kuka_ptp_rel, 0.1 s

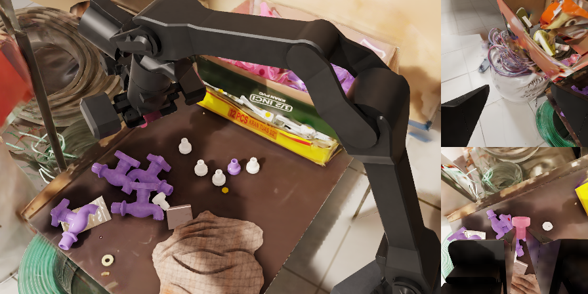R joints 29 118 106 -57 5 27, 428 -89 135, 35 9 -93, 4 -100 -8, 10. L joints 0 70 75 -44 1 -1, 352 308 297, 78 -1 -63, 0 -100 2, 86. Camera -49 43 655, 54 -32 -78, -51 -86 0

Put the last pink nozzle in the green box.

R: PTP_REL {A1 -2.95, A2 -1.30, A3 1.06, A4 -2.77, A5 -0.45, A6 -0.11}
R: GRIP(4.6)
